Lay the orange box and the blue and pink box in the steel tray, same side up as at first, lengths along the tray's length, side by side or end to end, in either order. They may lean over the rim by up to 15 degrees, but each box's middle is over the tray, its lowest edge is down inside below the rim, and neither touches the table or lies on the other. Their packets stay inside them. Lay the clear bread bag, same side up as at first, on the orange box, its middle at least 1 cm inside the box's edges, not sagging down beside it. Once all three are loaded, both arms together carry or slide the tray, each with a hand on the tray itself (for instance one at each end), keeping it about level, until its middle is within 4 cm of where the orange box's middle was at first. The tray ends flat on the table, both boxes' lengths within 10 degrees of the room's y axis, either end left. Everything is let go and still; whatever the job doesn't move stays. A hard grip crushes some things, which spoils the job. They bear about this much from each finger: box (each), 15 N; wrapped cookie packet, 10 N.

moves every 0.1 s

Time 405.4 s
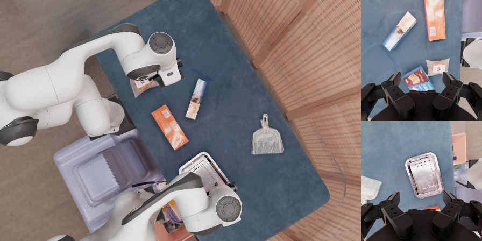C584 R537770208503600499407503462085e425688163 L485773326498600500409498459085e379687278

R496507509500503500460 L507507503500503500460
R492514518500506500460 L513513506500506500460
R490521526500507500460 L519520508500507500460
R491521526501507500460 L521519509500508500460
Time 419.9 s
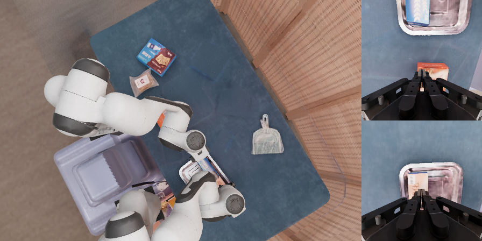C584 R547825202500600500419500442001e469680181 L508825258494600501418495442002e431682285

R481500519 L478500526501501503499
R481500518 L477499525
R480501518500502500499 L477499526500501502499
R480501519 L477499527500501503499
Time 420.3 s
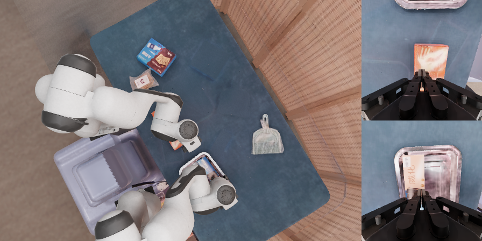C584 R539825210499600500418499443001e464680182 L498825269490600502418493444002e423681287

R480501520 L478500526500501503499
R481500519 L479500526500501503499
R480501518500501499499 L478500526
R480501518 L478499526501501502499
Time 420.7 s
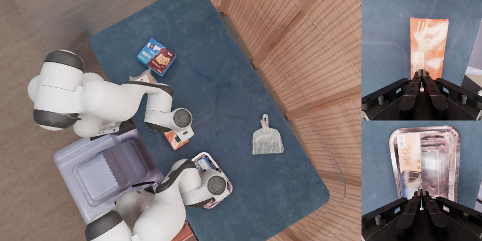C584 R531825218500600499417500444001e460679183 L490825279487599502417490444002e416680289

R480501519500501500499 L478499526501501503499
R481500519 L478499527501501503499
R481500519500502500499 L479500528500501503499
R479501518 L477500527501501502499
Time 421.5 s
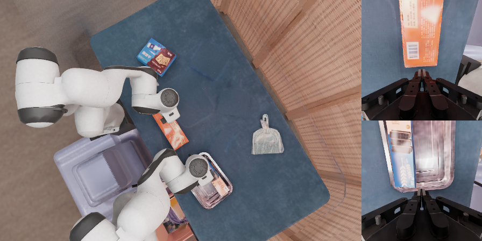C584 R517825232500600499416500445001e454680183 L473825299480598505417485447002e403680291

R490501509 L489500513
R486501512 L486500518500501502499
R491501507 L492499511
R495500504 L493500507
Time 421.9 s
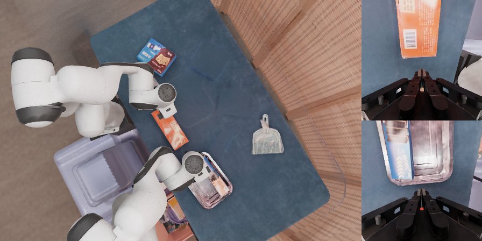C584 R513826235500600500416500446001e453680183 L469825304478597505417484447002e401680291

R495500504 L494500507
R493500506500501500499 L492500509500500501499
R494500506 L494499508
R496500504 L495499506
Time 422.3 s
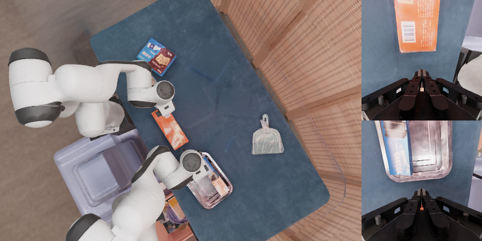C584 R511826237500600500416500446001e453680183 L467825307477597505417483447002e399680291

R496500504 L495499506501501501499
R495501504 L494500506
R495501505 L495500506
R497500503 L497500504
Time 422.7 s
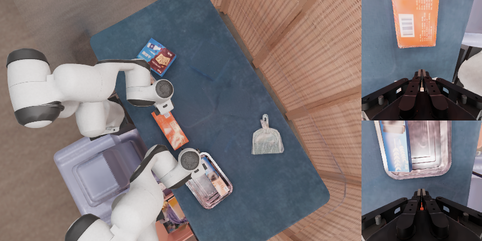C584 R509826239500600500416500446001e452680184 L465825309476597506416483448002e399680291

L499499502
hold
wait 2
R500510501 L499510500
R501520502 L499519501
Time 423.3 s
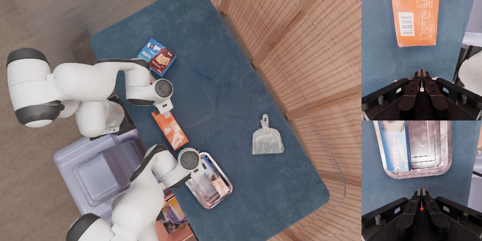C584 R509828239500600500415500447001e455680185 L464827310476597506416483448002e401680291

R501529504 L501529500
R501529505 L503530499
R494518514 L509519490
R488508522 L515508481
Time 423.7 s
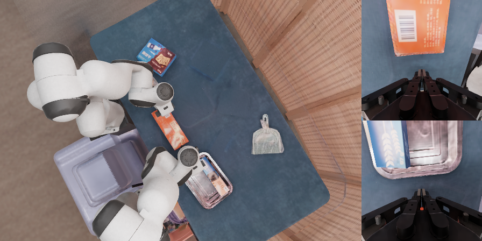C584 R507837243499600500415500447001e469682193 L466837307477597506416483448002e417680294

R487500523 L516500478
R489500517 L511500482
R494501509 L506502490
R495501507 L505501493
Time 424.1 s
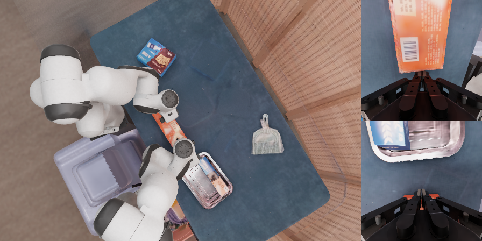C584 R504837249500600500415500447001e470682195 L470837301477597506416483448002e420680293

R497500505 L503501494
R497501504 L502501495
R497497504 L503496495
R498492504 L503492495
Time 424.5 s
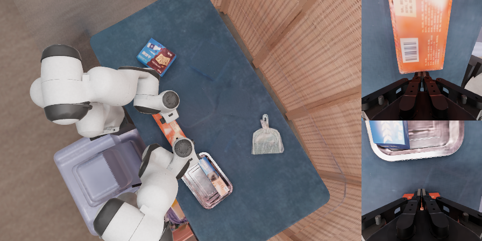C584 R503837249500600500415499447001e469682194 L470836301476597506417482448002e418680293

R498481505 L503482496
R497473505 L503474496
R496468504 L502468496
R496467504 L502467495
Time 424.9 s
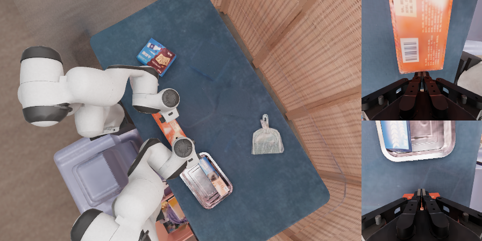C584 R503826249500600500415500447001e456680188 L471825301476597507417483448002e406679292

R497480504 L502480495
R497493504 L502494495
R498503504 L503503495
R499501505 L504501495
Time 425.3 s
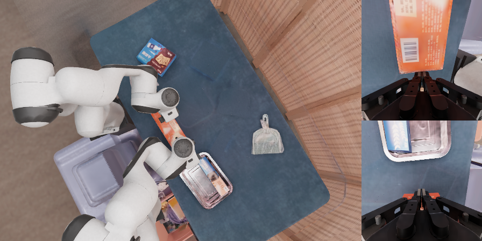C584 R503823249500600499415499447001e451680185 L470822301476597507416483448002e400680291

R499499505 L504499496
R499499505 L504499496
R499499505 L504499496
R499499505 L504499496
R504497496 L508497486498499499499
R509494487 L513495476
R514493477500499500499 L518494466498499498499
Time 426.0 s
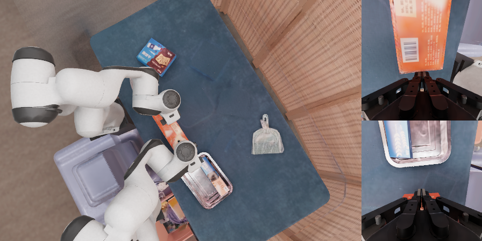C584 R506822244500600499415500447001e449680183 L473821296477597505417483447002e400680291

R514494475 L518495464498498499499
R515496476501498500499 L518497464497498498499
R515497476 L519498465498498498499
R515498475 L519499464498498498499
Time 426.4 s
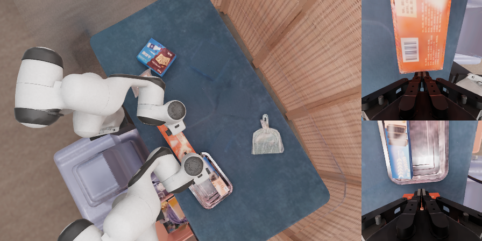C584 R513821232500600500416500445001e446680179 L479820283478598502418483446002e405679291

R515498474500499500499 L519500463497498499499
R515499474 L519500463497498499499
R515499475500498500499 L520500464498499498499
R515499474 L519500464498499498499
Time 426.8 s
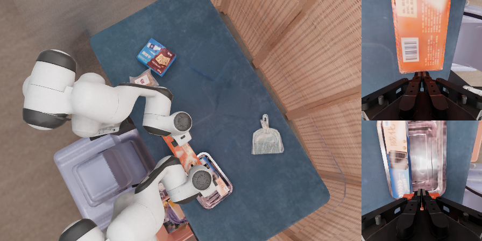C584 R520821220500600500417499444001e445680178 L485820271479598499418483445002e412679289

R515499474 L519500463497498498499
R515499474500499500499 L519500463497498498499
R515500474 L519499463497498498499
R515500474500498500499 L519499463498498498499
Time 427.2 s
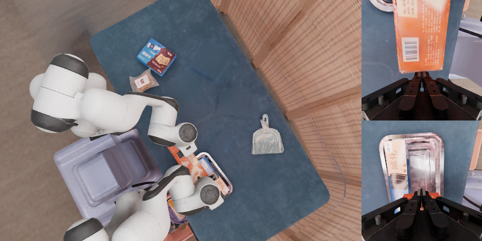C584 R527820208500600500418500443001e446680177 L492820258481598496419482443002e419680286

R515500474 L520499463498498498499
R516501474 L520500463497498498499
R516501474500498500499 L520500463497498498499
R508501487 L513500476
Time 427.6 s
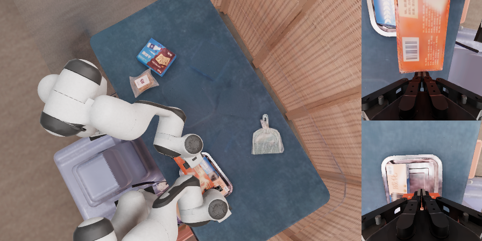C584 R534820196500600500419500441001e450680177 L498820246483598493420482442002e426681284

R506501489 L511500479
R506501489 L512499479498499498499
R509501483 L515499474498499498499
R504502491 L510500481
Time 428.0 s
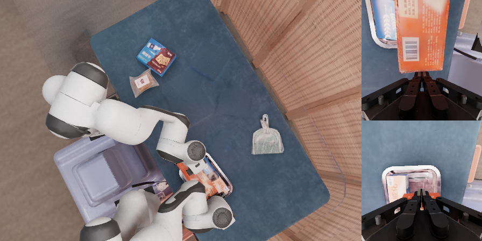C584 R537820190500600500419500441001e452679177 L501821239484598492421483442002e430682282

R502501496 L508500487
R502501496 L508499487499499499499
R503501493 L509499484
R502502495500499501499 L507499485
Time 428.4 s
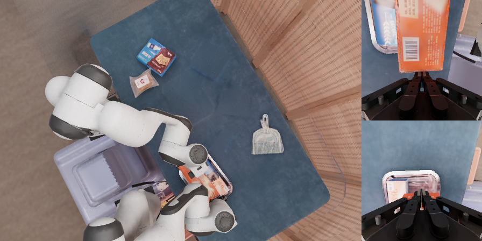C584 R539820187501600500419500441001e454679176 L503821236485598492421483441002e432683281

R501502497 L507499487498499499499
R501502497 L508499487
R501502496 L507500487
R501501496 L507500487
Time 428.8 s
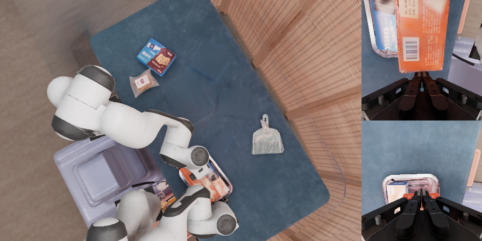C584 R541820185500600500420500441001e455679176 L504821234485598491421482441002e433683281

L506499490
R498501502 L504499493
R497502504 L503499494
R497502504 L503499494
R497502503 L503499494
R497501503 L503499494
R497501503 L503499494
R497501503 L503499494
R498509504500499501499 L503505494
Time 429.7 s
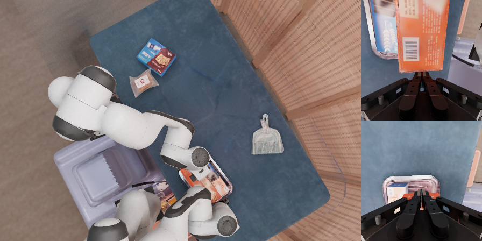C584 R541821184500600500420500440001e457679176 L505821233485598490421482441002e434684280

R498517504500498501499 L503511493499498499499
R500524504 L503517493
R500523504500498500499 L504516492499498498499
R500518504 L504512493
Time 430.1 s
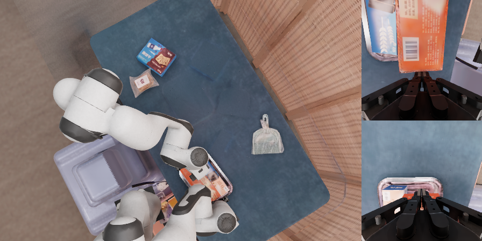C584 R542829184500600500421500438001e467680177 L505827232485598490422482440002e438685279

R500514505500498500499 L504508494499498499499
R500511505 L504505494
R500510505500498501499 L505503494499498499499
R500509505 L505502495
